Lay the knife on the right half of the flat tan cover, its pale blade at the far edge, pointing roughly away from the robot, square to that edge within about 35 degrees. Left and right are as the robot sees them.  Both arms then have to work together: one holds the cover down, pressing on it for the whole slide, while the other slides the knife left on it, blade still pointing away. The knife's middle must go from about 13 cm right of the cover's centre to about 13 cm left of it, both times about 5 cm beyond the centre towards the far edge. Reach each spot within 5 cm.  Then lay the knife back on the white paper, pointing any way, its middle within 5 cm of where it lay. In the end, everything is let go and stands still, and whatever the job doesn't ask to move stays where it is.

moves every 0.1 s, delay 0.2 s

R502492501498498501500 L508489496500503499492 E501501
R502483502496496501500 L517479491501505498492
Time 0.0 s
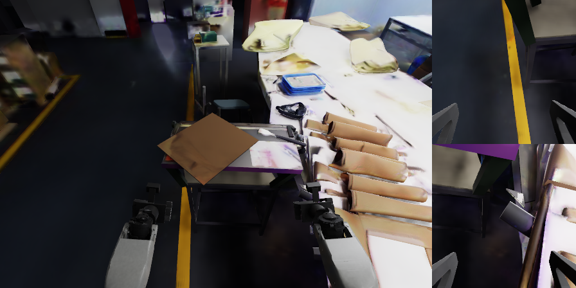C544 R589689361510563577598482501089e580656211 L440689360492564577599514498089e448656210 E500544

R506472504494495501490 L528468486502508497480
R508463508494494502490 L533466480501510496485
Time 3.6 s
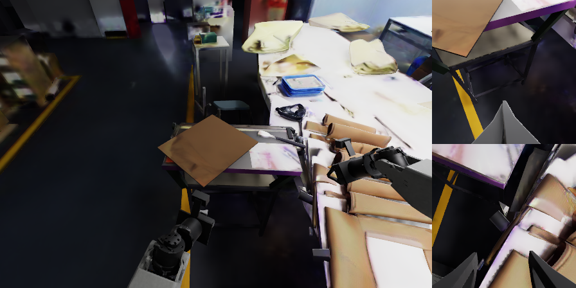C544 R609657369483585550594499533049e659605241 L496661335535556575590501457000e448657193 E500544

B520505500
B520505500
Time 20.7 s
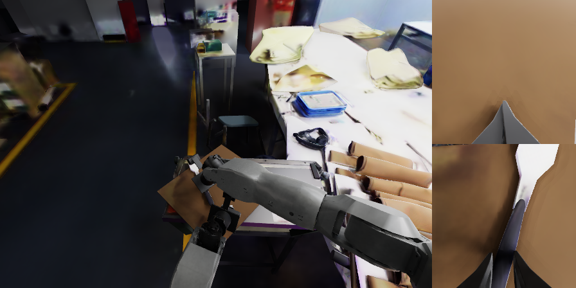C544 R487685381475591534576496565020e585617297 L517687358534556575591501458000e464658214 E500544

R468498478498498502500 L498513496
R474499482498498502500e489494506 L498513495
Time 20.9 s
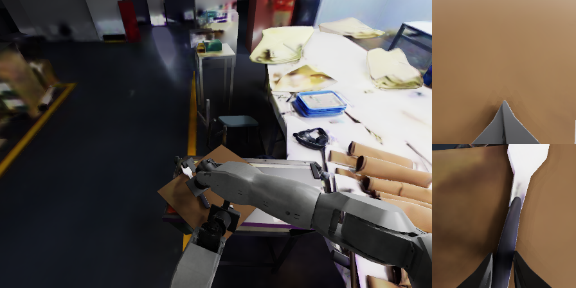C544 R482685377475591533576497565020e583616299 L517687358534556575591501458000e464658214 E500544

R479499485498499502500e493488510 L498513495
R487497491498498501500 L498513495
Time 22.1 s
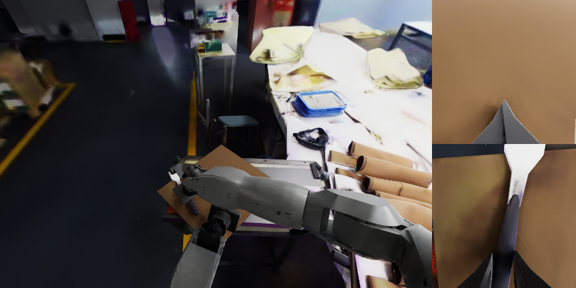C544 R472685371473591531575499566020e579614301 L517687358534556575591501458000e464658214 E500544

L498513495
L498513495
R500503501 L498513495
R500505500 L498513495
R500504500500500500480e501490508 L498513495
R500504499500500500480e501487510 L498513495
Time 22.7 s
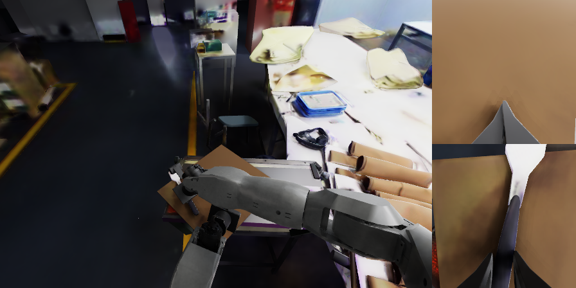C544 R472685370473591531575499567020e579613301 L517687358534556575591501458000e464658214 E500544

R500502501499500500482 L498513495
R500503501500500501482 L498513495
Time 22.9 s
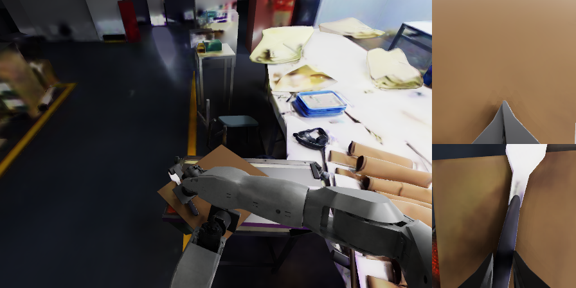C544 R472685370473591532574499567019e579612302 L517687358534556575591501458000e464658214 E500544

R502504496500500500483 L498513495
R504504493e507497502 L498513495
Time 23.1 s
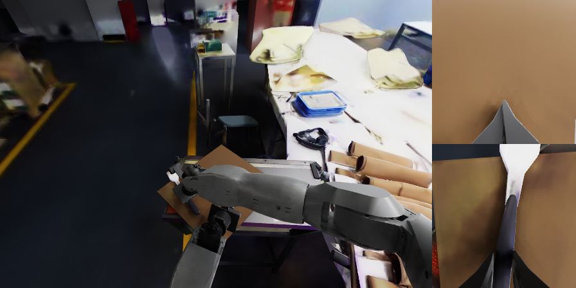C544 R472685371473591531574499567018e579610303 L517687358534556575591501458000e464658214 E500544

R506505490e510497502 L498513495
R509504489 L498513495
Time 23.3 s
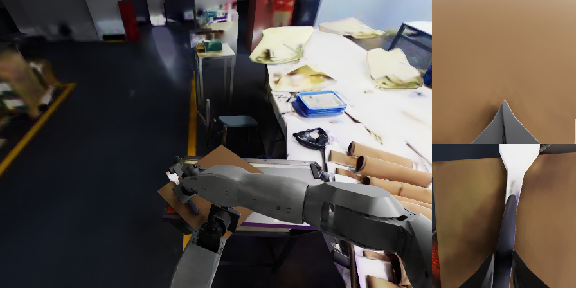C544 R472685370473591532575499567018e580609304 L517687358534556575591501458000e464658214 E500544

R511504492 L498513495
R510504493 L498513495
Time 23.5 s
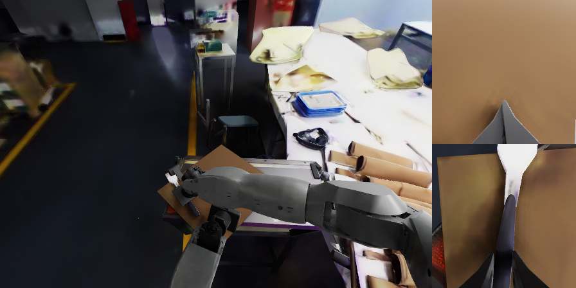C544 R472685368472591531574500567018e581608304 L517687358534556575591501458000e464658214 E500544

R507504496 L498513495
R505505499 L498513495
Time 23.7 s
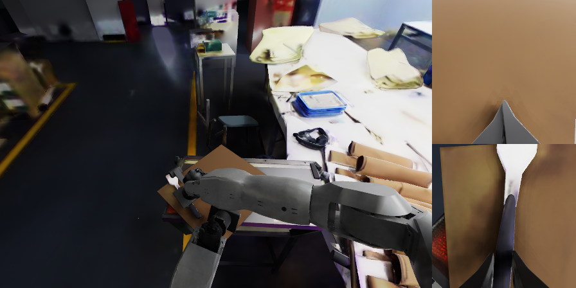C544 R473685366472591531574500567018e583609304 L517687358534556575591501458000e464658214 E500544

R504505500 L498513495
R504504500 L498513495
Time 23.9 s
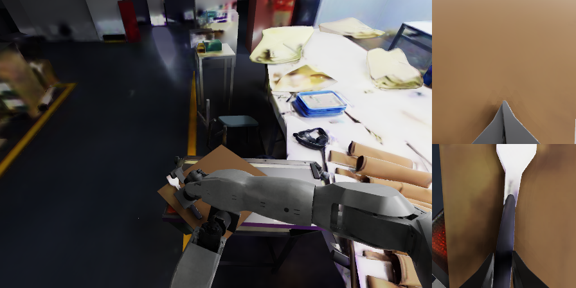C544 R474685366472591531574500567018e584609303 L517687358534556575591501458000e464658214 E500544

R503504500 L498513495
R503504500 L498513495
R503504500 L498513495
R503504500 L498513495
R503504500 L498513495
R502503500 L498513495
R501503499 L498513495
R501503499 L498513495
R501502500 L498513495
R500502500 L498513495
R500502500 L498513495
R500502499 L498513495
R500502500 L498513495
R500502500 L498513495
L498513495
L498513495
L498513495
R498494502 L498503495
R496486505 L498492494
R501476512 L497482485
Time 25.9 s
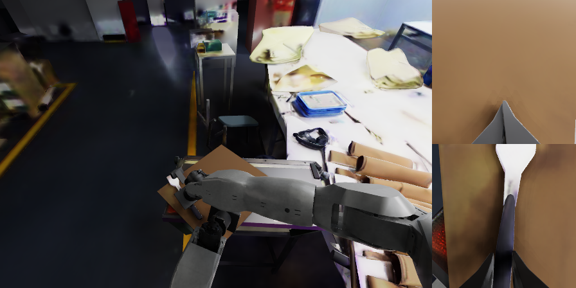C544 R474685365472591531574500567018e584609303 L517687358534557575591501458000e464658214 E500544

R505466519 L497474478
R524469528 L498471472
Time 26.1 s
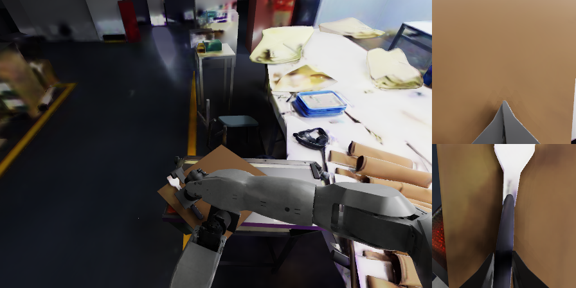C544 R475685365474592529574500567017e584608304 L516686356533560573591500458000e464658213 E500544

R541476532503499502490e534474509 L498469470503500499500
R559488533502497501490e544474505 L497473468503500499500
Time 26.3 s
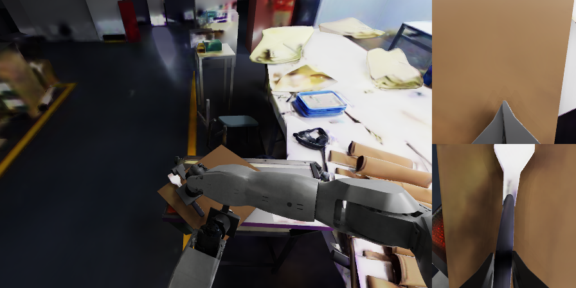C544 R477680367473592529574500568017e586606305 L515683350533562571591500458000e463658209 E500544

R569492535502497500490 L496475468503500499500
R571491532503498500490 L497478474
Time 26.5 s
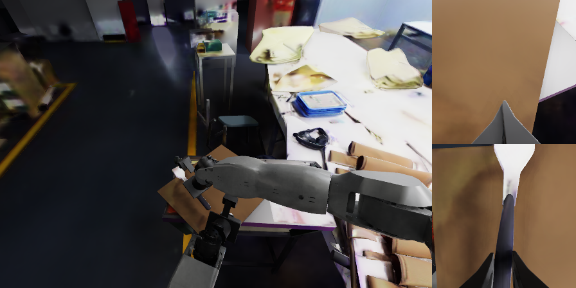C544 R485677371471592527572502570017e593601306 L515679344533562571591500458000e462658203 E500544

R570490527503497500490 L498480480
R568490520502496501490 L499485491
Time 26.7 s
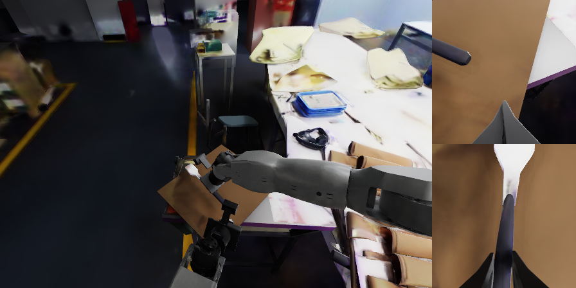C544 R499678377471592527570501571017e602597306 L514676337533562571591500458000e461657197 E500544

R568490517503497501490e546491483 L499489500
R569489516503497501490e546495478 L499490504
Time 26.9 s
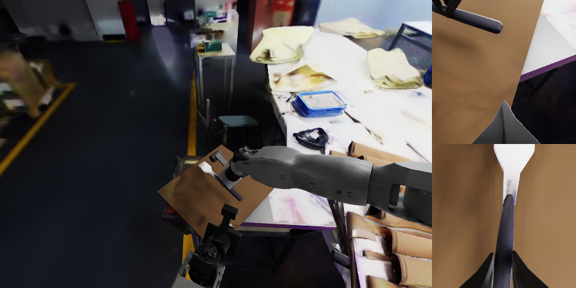C544 R513678380471592526568501573017e611593304 L514674333534562571591500458000e460656194 E500544

R570494511502497502490 L499490504
R571499504501496501490 L499490504
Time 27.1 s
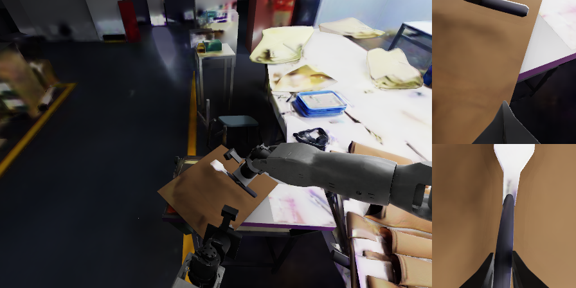C544 R527676383470592526566500576017e620591301 L514673332534562571591500458000e460656193 E500544

R570495505502496500490 L499490505
R568487510503496501490e536497473 L500493503
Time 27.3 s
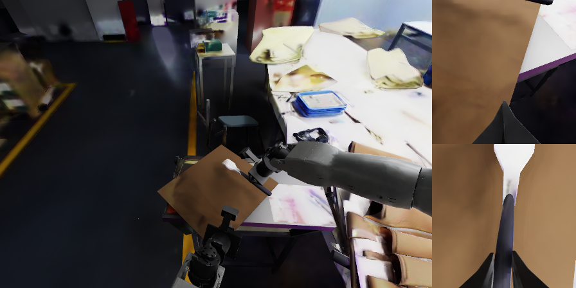C544 R541678382469592524563501577017e628589296 L514673332534562571591500458000e460656193 E500544

R567484511504496502490e533502470 L500496502
R569493504502497502490 L500498501
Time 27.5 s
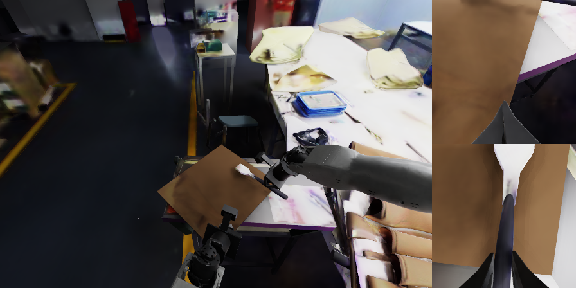C544 R555679381469592523560501580017e636587292 L514673332534561572591500457000e459656193 E500544

R575506494499497500490
R570503497e524502473
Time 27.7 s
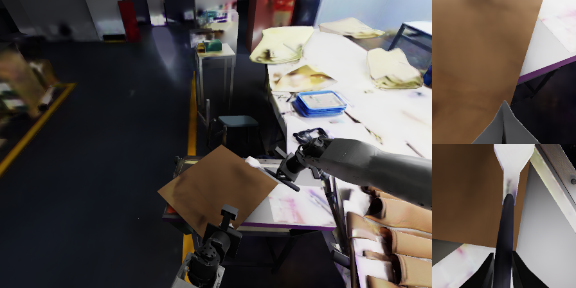C544 R566674384466591524557500582017e642586286 L514672333534560572591500457000e459656193 E500544

R560493505503499500490e520505475
R545502506503499501490
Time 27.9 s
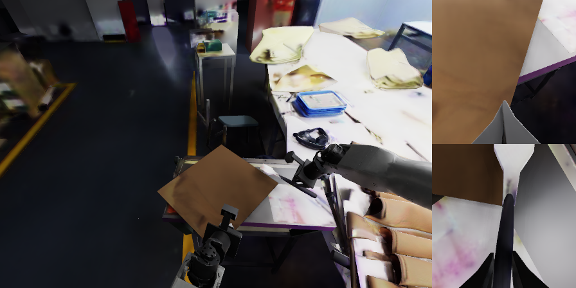C544 R583679380467592520556502583017e647585281 L514672333534560572591500457000e459656193 E500544

R535520497
R515526497
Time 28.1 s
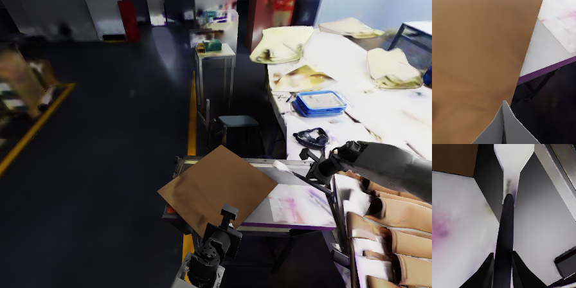C544 R595676382467591523556499583017e651586277 L514672333534560572591500457000e459656193 E500544

R503523500e494519497
R494512505e493518499
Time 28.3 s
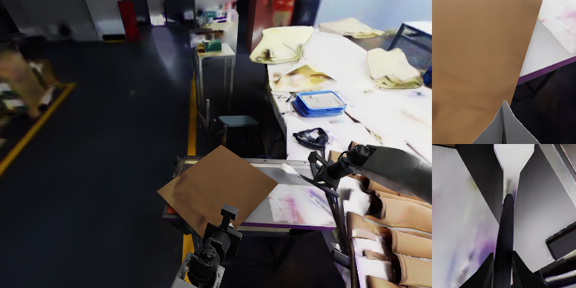C544 R602682381468592522557500582017e652587275 L514672333534560572591500457000e459656193 E500544

R489509504502499502490 Le506501499
R491507501 Le506501499
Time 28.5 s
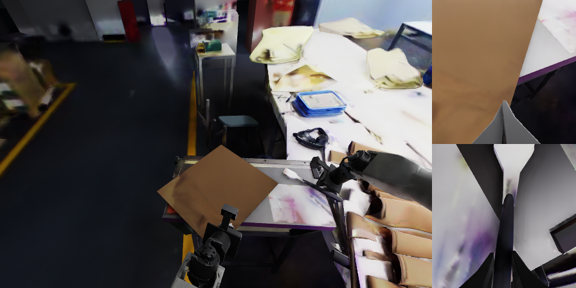C544 R604686381468592522557500582017e651590274 L514672333534560572591500457000e459656193 E500544

R492505501 L500502500
R492504501 L502502500
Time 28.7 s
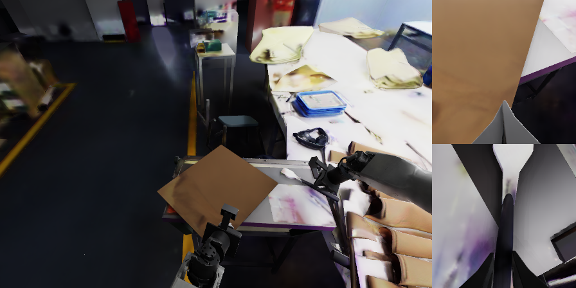C544 R603687381467592523557499582017e650591274 L513672333533560573591501458000e459656193 E500544

R492504500 L502502499
R492504499 L502502499
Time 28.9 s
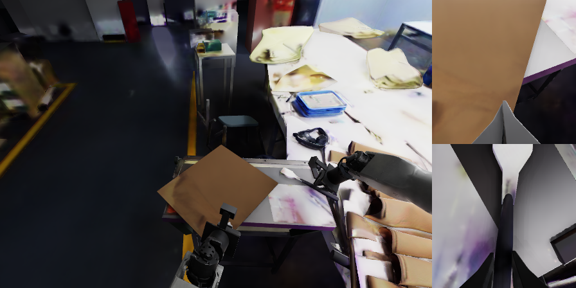C544 R603687382467591524557499582017e650592274 L513671334533560573591501458000e460656193 E500544

R493504499 L501502500
R494504499 L500502500
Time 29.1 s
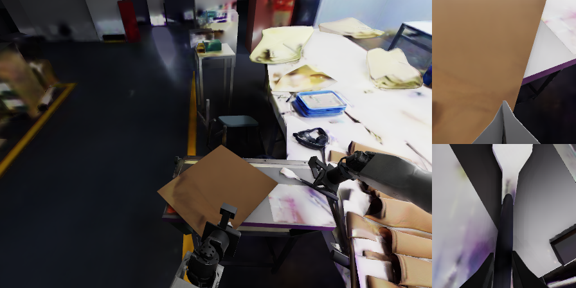C544 R603687382467591524557499582017e650592274 L513671334533560573591501458000e460656193 E500544

R494504499
R495504498 L500502500
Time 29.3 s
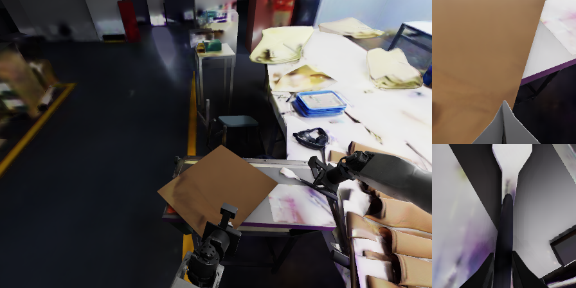C544 R602687382467591524556499583017e650592274 L514671333533560573591501458000e460656193 E500544

R497503498
R499504498
